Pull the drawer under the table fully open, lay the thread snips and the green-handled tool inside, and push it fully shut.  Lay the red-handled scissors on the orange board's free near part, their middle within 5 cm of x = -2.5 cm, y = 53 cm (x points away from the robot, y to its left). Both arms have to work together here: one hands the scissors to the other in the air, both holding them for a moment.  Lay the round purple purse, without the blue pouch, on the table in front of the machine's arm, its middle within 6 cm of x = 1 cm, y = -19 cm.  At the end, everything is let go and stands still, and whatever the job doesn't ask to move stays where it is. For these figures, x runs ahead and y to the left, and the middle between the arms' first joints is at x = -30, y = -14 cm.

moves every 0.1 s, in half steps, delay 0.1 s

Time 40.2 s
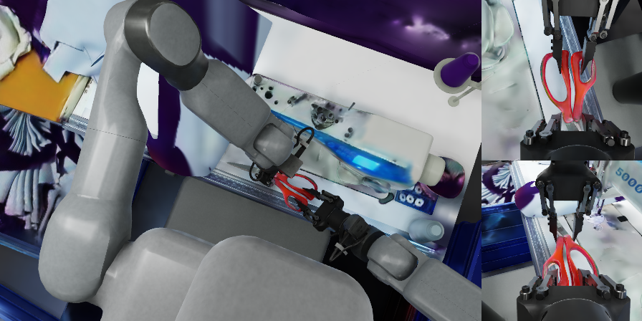C580 R538818284447570549564495577033e629706197 L525820293516598487439499421033e465678330

L502498501500500500468
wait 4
R500502500500500500514
R500502500500500500513
R500502500500500500512
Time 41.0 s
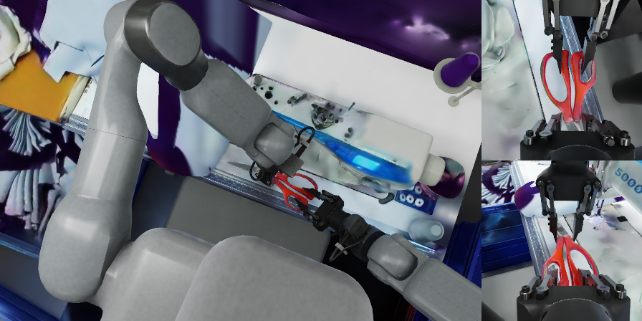C580 R538818284447570549564495577042e629706197 L525819293516598487439500421033e465678330

hold
hold
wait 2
R506490492
R513478486
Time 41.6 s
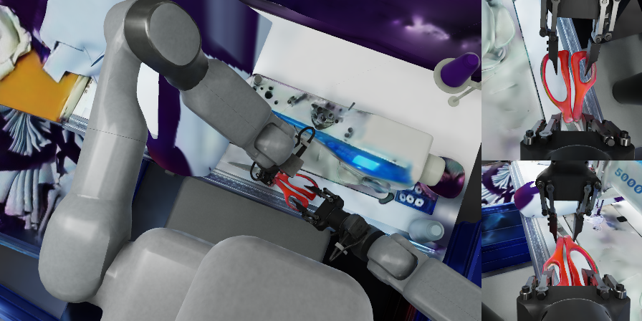C580 R538818283447570549564495577045e629705195 L525819293516598487439499421033e465678330

R525466478502498501482 L481498507503500497490
R535458476506498500482 L464496514507498496490
R544476473513500496487 L430494524512496497490
R542492472522500496500 L408492528515498496490
